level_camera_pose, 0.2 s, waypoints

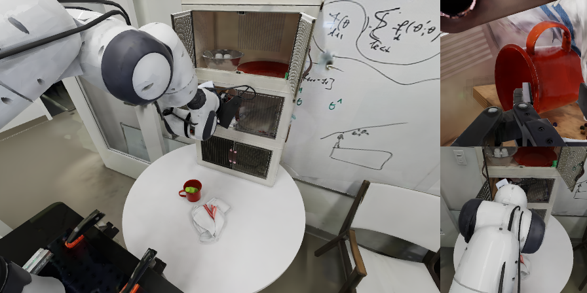R 12 426 836, 28 50 82, -46 82 -34, 44. Camera 821, 0 62 78, 100 0 0
R503606459528550582454582466044

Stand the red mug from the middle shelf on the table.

R503610467531554578455581462044
